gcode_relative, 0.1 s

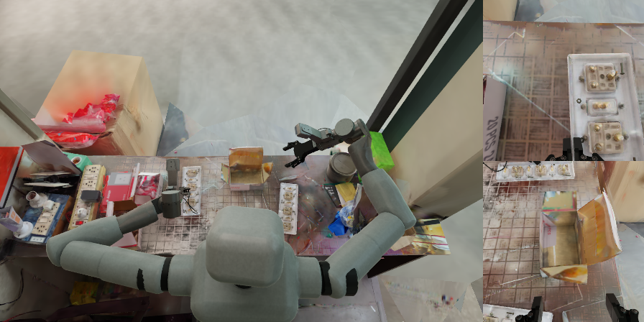R 485 -164 186, -4 75 -66, 100 5 0, 70. L 389 271 67, 59 4 -80, 9 -100 1, 2. Camera -122 2 1182, 51 2 -86, 2 -100 0

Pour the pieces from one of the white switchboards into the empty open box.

T2 G91 G1 X1.2 Y-1.8 Z7.1 A-0.2 B0.2 C-4.1 S0.0
